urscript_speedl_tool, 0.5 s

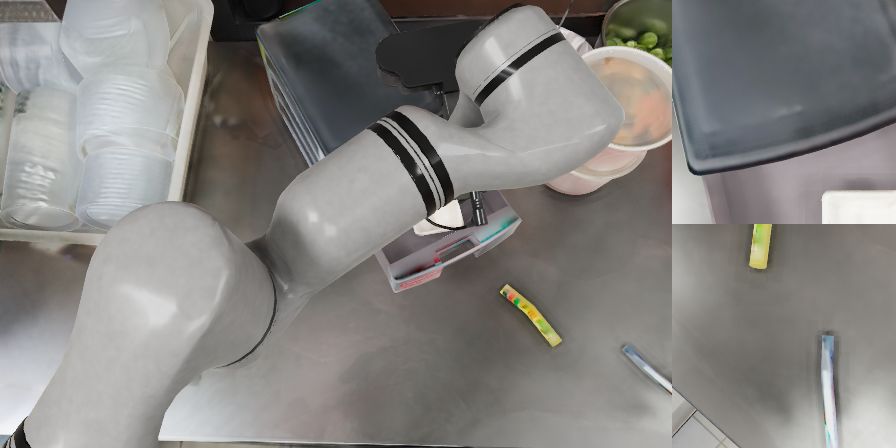R 384 650 31, 1 100 0, 73 -1 68, 33. L 80 576 249, -3 98 22, 99 0 17, 55. Camera 713, -5 93 36, 100 5 0

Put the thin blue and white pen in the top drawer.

speedl(in_tool([0.002, -0.002, 0.001, 0.01, 0.00, -0.01]), a=5) # right
rq_move(119) # right
speedl(in_tool([0.009, 0.001, -0.036, 0.01, 0.00, 0.00]), a=5) # left
rq_move(77) # left
